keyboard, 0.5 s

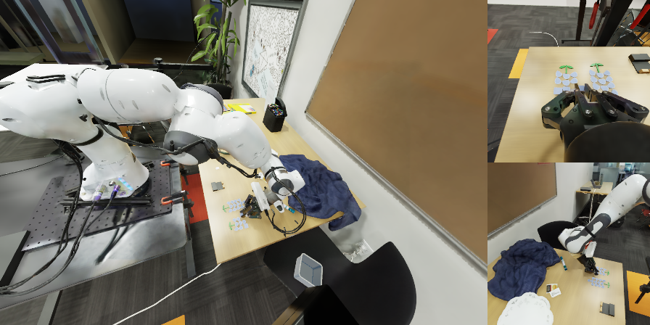R 73 735 329, -68 71 -21, -30 0 95, 21. Camera 754, 7 73 68, 99 -10 0

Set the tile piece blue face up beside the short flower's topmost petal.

> d1 f1 z15
